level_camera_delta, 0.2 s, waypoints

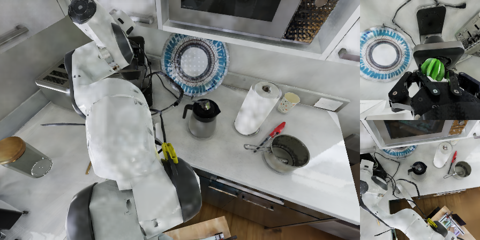R -223 421 662, 1 75 66, -100 0 2, 57. Camera 815, 0 81 59, 100 0 0

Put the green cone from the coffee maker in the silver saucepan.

R498490481498500500460
